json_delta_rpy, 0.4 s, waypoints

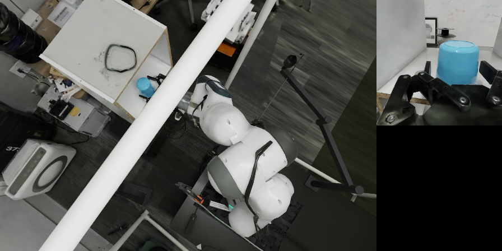R 631 -123 237, 97 26 0, 26 -97 0, 87. Camera 278 40 1224, 10 -14 -99, -82 -58 0

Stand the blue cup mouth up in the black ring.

{"arm": {"position": {"x": 0.1, "y": 0.2, "z": 0.0}, "rotation": {"roll": 0.0, "pitch": 0.0, "yaw": 0.5}, "grip": 0.50}}
